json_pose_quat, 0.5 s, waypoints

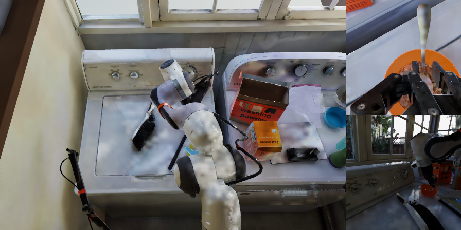R 648 186 73, -13 -47 -87, -96 28 -1, 22. Camera 16 155 1239, 46 11 -88, 24 -97 0
{"arm": {"position": [0.648, 0.186, 0.073], "rotation": [0.198, 0.578, -0.776, 0.157], "gripper": 0.022}}

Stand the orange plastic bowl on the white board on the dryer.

{"arm": {"position": [0.612, 0.225, 0.119], "rotation": [0.024, 0.522, -0.843, 0.124], "gripper": 0.030}}
